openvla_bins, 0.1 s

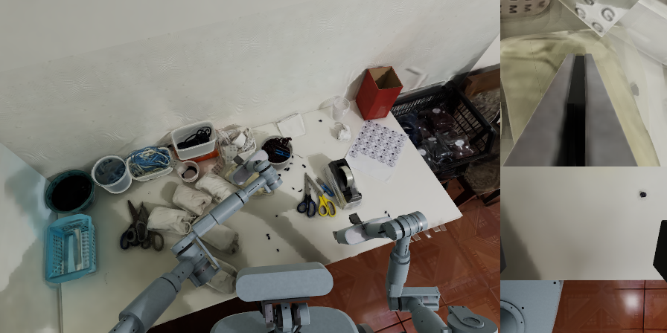R 343 227 1133, -8 20 98, 95 -28 14, 88. L -44 9 1338, -27 4 96, 70 -68 22, 0. Camera 1254, -2 -48 -88

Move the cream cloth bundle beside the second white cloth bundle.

128 128 128 128 128 128 255 130 128 127 128 128 129 0
